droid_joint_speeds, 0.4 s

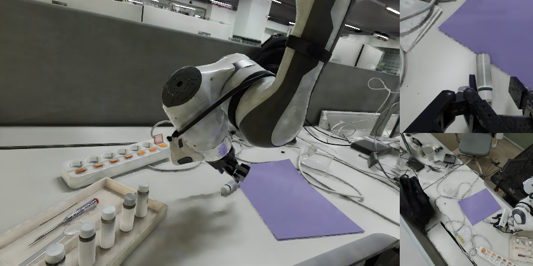R joints 19 27 -9 -136 -84 141 -25, 487 -39 63, 28 -65 -70, -92 -40 0, 47. Camera 75 327 366, 80 -49 -36, -45 -87 18

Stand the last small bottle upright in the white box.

[-0.04, 0.20, -0.05, 0.11, -0.26, 0.10, 0.18, 0.48]
